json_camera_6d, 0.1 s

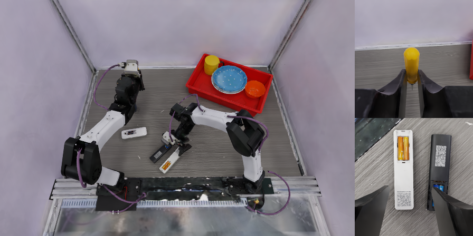R -15 152 936, -49 82 30, -75 -57 33, 67. L -183 -201 909, 6 -83 56, 100 5 -4, 15. Camera 953, -2 -49 -87
{"right": {"position": [-0.015, 0.152, 0.936], "rotation": [-0.445, 0.059, -0.894, -0.747, -0.575, 0.334], "gripper": 0.067}, "left": {"position": [-0.183, -0.201, 0.909], "rotation": [-0.006, -0.557, -0.831, 0.998, 0.051, -0.041], "gripper": 0.015}}

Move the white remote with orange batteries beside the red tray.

{"right": {"position": [-0.012, 0.158, 0.931], "rotation": [-0.438, 0.057, -0.897, -0.760, -0.556, 0.336], "gripper": 0.068}, "left": {"position": [-0.183, -0.201, 0.909], "rotation": [-0.006, -0.556, -0.831, 0.998, 0.051, -0.041], "gripper": 0.000}}
